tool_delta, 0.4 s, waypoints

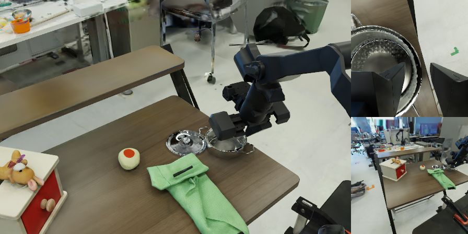R 163 554 683, -12 94 32, 92 -1 38, 29. Camera 576, 0 59 81, 100 0 0

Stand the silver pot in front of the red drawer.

R499500500500499501486
